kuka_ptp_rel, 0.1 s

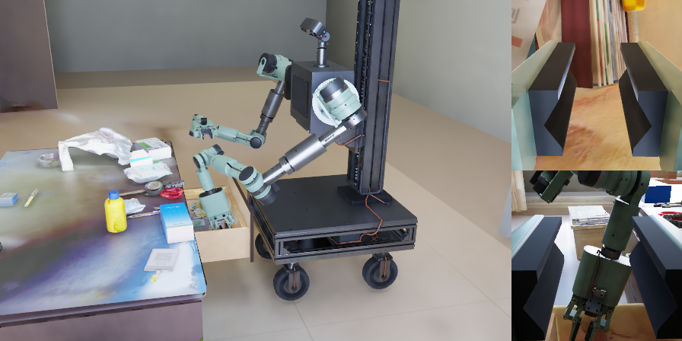R joints 109 -86 -53 -83 98 111 -74, 473 -221 614, 0 100 0, 100 0 -1, 30. L joints 34 95 -26 -62 -68 89 27, 444 79 292, -31 -4 -95, -95 13 30, 20. Torso joints 186. Base. Head 0 52. Camera 730 1930 1241, -20 -92 -34, -98 21 0

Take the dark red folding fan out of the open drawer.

R: GRIP(32.0)
L: PTP_REL {A1 1.58, A2 -0.50, A3 1.12, A4 -2.19, A5 2.63, A6 -1.63, A7 -1.48}
L: GRIP(16.8)
